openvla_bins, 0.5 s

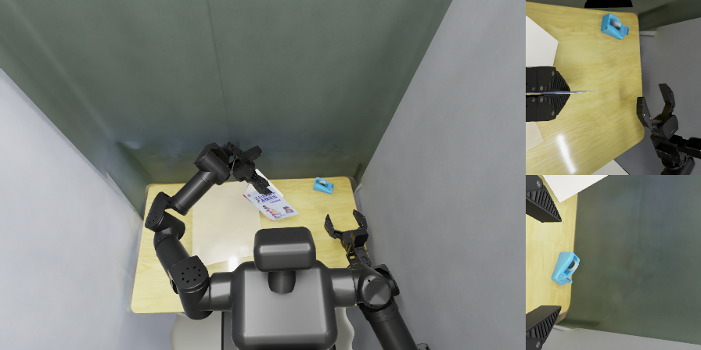R 321 150 1234, -17 -68 71, 98 -15 9, 108. L 21 66 1211, 65 60 47, -21 74 -64, 2. Camera 1289, -2 -52 -85

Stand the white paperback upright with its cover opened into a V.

128 128 128 128 128 128 255 168 143 118 149 92 152 0
